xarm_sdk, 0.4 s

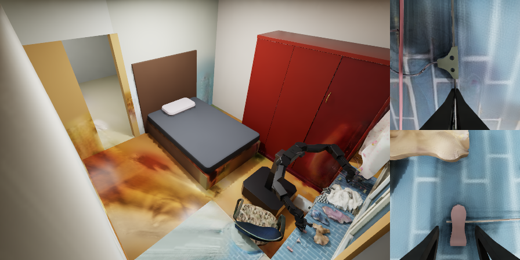R 637 -644 18, 53 0 -85, 0 -100 0, 48. L 702 288 23, 15 1 -99, 1 -100 0, 2. Base. Camera 665 -1975 1852, -62 50 -61, 63 78 0
right.set_servo_cartesian([636.9, -643.5, 18.0, -179.9, -32.1, 0.2])
right.set_gripper_position(408)
left.set_servo_cartesian([701.8, 287.6, 22.6, -179.8, -8.8, 0.7])
left.set_gripper_position(16)
base.move(0.0, 0.0, 0.0)

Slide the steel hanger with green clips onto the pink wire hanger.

right.set_gripper_position(401)
left.set_servo_cartesian([699.7, 283.3, 21.0, -179.9, -8.7, 0.1])
left.set_gripper_position(0)
